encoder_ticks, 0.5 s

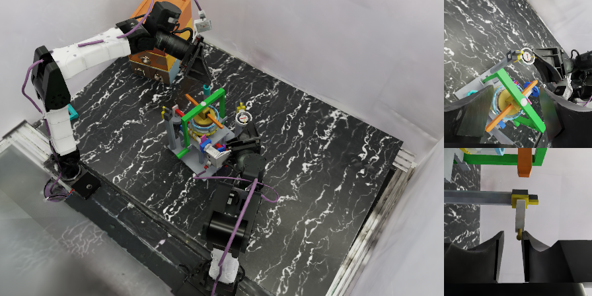R joints 20 95 29 65 -31 -90, 391 -107 188, 64 77 -2, 1 2 100, 26. L joints -17 103 99 -30 43 -11, 410 52 292, 37 -83 -41, -65 -55 52, 68. Camera -167 -423 1105, 42 31 -85, 60 -80 1
2274,3130,2375,2790,1693,1020,26,1856,3214,3170,1704,2539,1928,68

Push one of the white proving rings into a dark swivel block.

2266,3112,2364,2796,1675,1024,26,1856,3214,3170,1704,2539,1928,68
